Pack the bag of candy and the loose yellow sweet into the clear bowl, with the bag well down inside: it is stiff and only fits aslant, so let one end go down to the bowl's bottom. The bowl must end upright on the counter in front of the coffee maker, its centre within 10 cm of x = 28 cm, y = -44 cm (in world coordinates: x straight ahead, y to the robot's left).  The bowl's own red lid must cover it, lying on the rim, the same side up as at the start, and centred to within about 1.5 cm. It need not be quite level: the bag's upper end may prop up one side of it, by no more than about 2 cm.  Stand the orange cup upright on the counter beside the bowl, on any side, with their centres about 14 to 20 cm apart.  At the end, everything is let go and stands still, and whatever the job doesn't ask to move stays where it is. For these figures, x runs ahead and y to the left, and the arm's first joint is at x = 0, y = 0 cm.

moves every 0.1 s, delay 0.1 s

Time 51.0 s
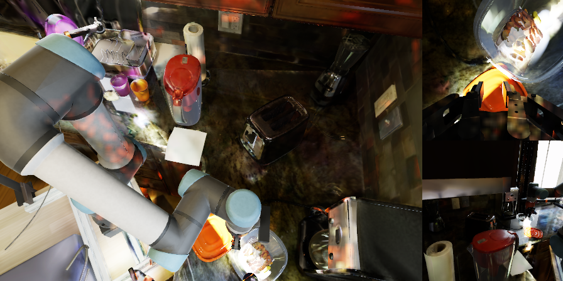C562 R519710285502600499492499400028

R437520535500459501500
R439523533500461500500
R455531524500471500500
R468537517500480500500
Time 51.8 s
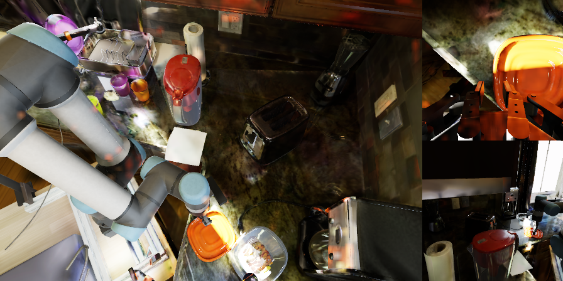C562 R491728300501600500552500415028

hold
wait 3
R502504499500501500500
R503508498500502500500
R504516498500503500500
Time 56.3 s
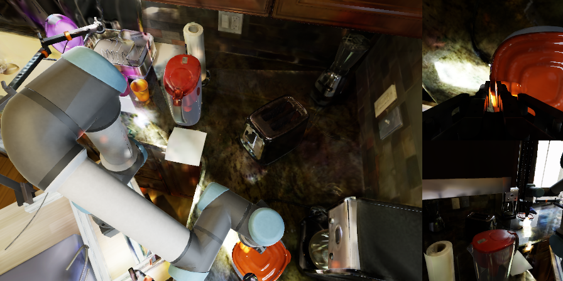C562 R527714279495600506567508426009

hold
hold
hold
R500500500500500500517
R500500500500500500517
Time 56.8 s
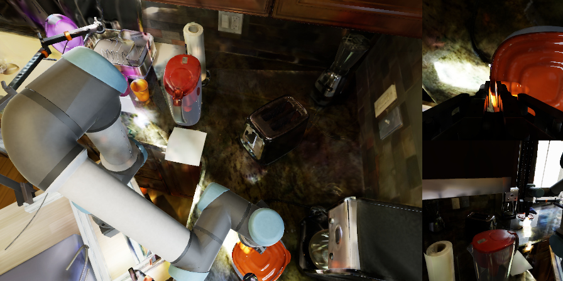C562 R527714279495600506567508426009

R500500500500500500517
R500500500500500500507
hold
hold
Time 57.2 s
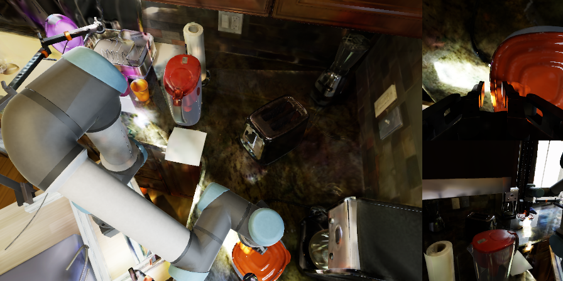C562 R527714279495600506567508426026

hold
R500492500
R500485500
R494475507500498500509
R489471513500496499509
R475478529500491499508
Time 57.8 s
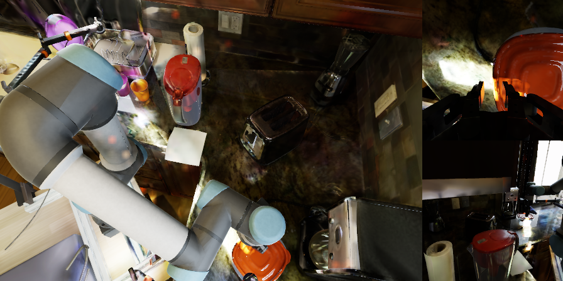C562 R526709280495600506568508427031

R465489541499487498500
R453498554499483499500
R450498558499482498500
R447498560499481498500
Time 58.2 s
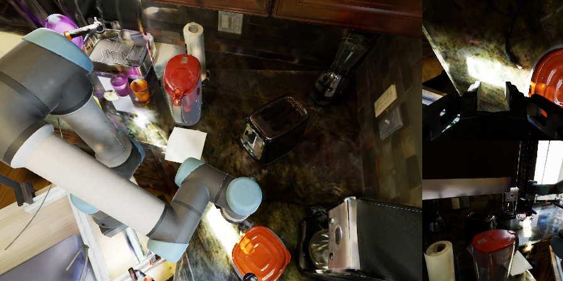C562 R513705295495600505579507439035

R447498560499481498500
R447499560499481498500
R447500561500481498500
R447500561500481498500
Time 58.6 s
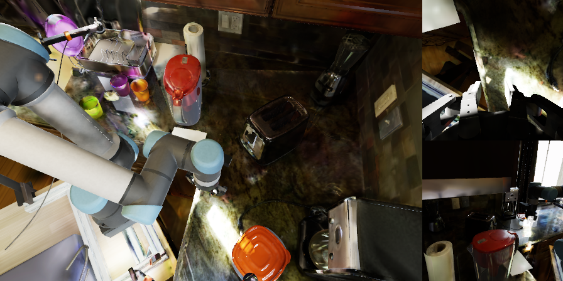C562 R494705317497600503592504460035

R447500561499481498500
R448500562499480498500
R449500562499480498500
R450500563500480498500
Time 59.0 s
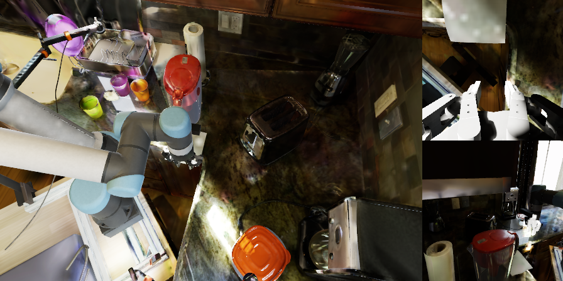C562 R476705340499600501599501484035

R450501563500480498500
R451501564501479497500
R452501564501479497500
R453502565501479497500
